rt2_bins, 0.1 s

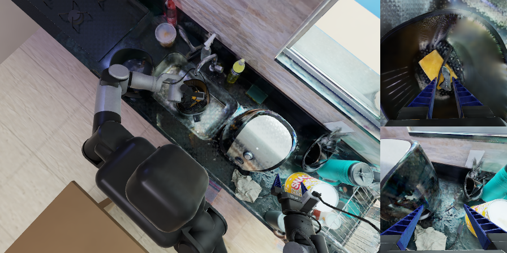R 344 -410 396, 76 33 -57, 38 -93 -3, 103. L 401 182 59, 25 -22 -94, -80 -59 -8, 42. Camera 161 -4 1153, 10 7 -99, 66 -75 1

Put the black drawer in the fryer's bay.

0 128 128 128 128 128 128 0 125 130 150 128 126 133 151
